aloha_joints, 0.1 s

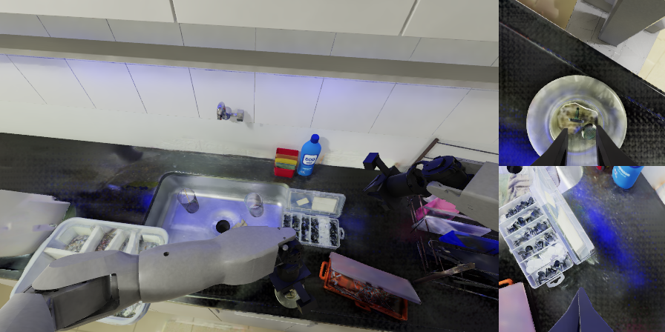R joints -45 -73 71 110 -56 -42 15, 515 -275 210, 31 38 -87, 76 -65 -1, 0. L joints 38 29 -85 -100 -30 5 77, 298 -54 40, -28 -12 -95, -41 91 1, 23. Torso joints -46. Base. Head 0 54. Camera 160 59 820, 60 0 -80, 0 -100 0
[0.666, 0.502, -1.487, -1.745, -0.524, 0.083, 1.339, 0.25, -0.785, -1.272, 1.233, 1.922, -0.976, -0.730, 0.258, 0.00, -0.046, 0.000, 0.000, 0.000, 0.000, 0.938]

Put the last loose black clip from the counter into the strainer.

[0.674, 0.527, -1.462, -1.809, -0.495, 0.119, 1.364, 0.56, -0.785, -1.272, 1.233, 1.922, -0.976, -0.730, 0.258, 0.00, -0.046, 0.000, 0.000, 0.000, 0.000, 0.938]
